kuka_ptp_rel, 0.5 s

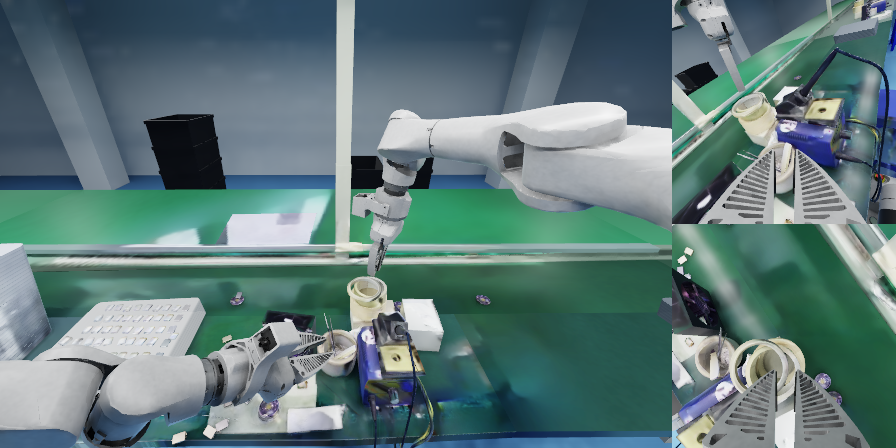R joints 28 -11 -106 -50 49 -65 56, 495 -82 196, 8 12 -99, 84 -54 0, 23. L joints -50 88 173 -146 -33 9 20, 261 52 164, 60 -61 -52, -79 -51 -33, 24. Base. Camera -123 27 652, 89 0 -46, 0 -100 0

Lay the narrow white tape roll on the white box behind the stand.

R: PTP_REL {A1 -2.07, A2 2.56, A3 -0.35, A4 4.30, A5 -0.61, A6 1.89, A7 0.29}
L: PTP_REL {A1 0.03, A2 -0.01, A3 -0.02, A4 0.01, A5 -0.05, A6 -0.01, A7 0.00}
L: GRIP(25.3)
